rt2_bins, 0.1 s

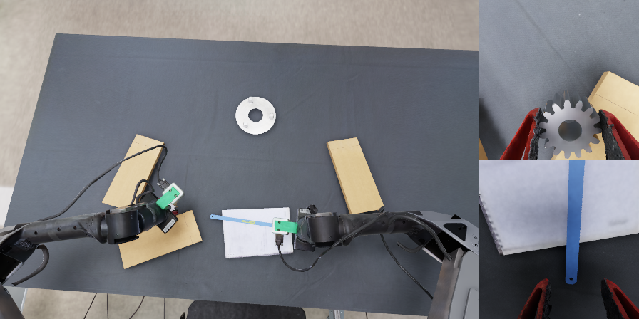R 297 -173 57, 1 5 -100, 99 -13 0, 39. L 360 209 77, 23 -16 -96, -69 -72 -4, 42. Camera 310 -7 872, 24 1 -97, -1 -100 -1

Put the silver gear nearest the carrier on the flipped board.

0 128 128 128 128 128 128 151 118 130 126 128 128 129 255
